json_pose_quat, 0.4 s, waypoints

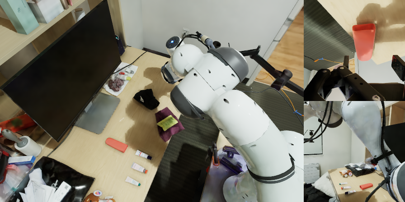R 387 -561 75, -27 -43 -86, 83 -55 1, 70. Camera 279 276 921, 23 -52 -82, -91 -40 0
{"arm": {"position": [0.387, -0.561, 0.075], "rotation": [0.129, 0.851, 0.455, -0.229], "gripper": 0.070}}

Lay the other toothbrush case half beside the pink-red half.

{"arm": {"position": [0.375, -0.582, 0.026], "rotation": [0.121, 0.855, 0.443, -0.239]}}
